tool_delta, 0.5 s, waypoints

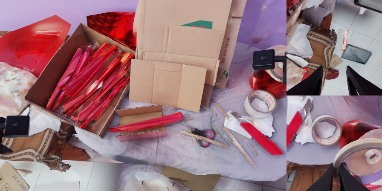R 325 489 262, 8 99 13, 23 -15 96, 9. L -386 463 108, 0 100 0, 16 0 -99, 35. Camera 664, -9 90 43, 99 10 0

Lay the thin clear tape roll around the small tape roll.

R484535523498502512491 L500500500500500500501
